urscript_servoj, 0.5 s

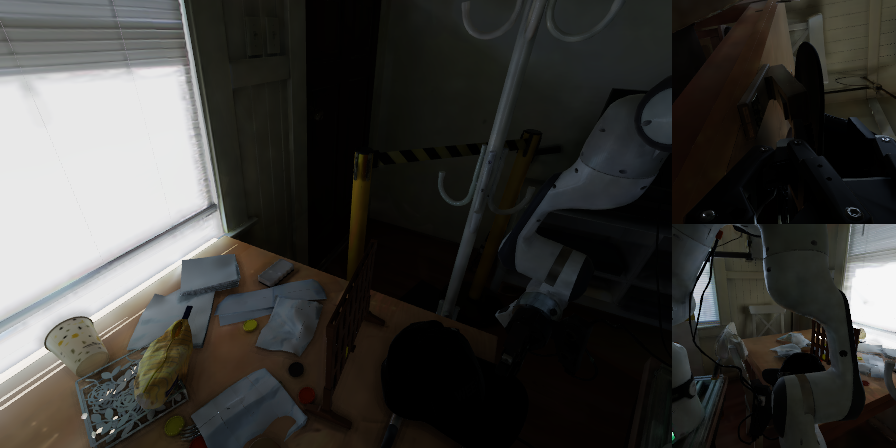R joints -14 35 -13 -141 65 90 -80, 317 85 70, -2 99 -14, 14 14 98, 37. Camera 288 590 642, 59 -61 -53, -71 -70 3
servoj([-0.2421, 0.6152, -0.2292, -2.4528, 1.1303, 1.5736, -1.3894])
rq_move(147)

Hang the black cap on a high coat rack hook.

servoj([-0.2254, 0.5666, -0.2399, -2.4929, 1.1303, 1.6106, -1.3732])
rq_move(255)
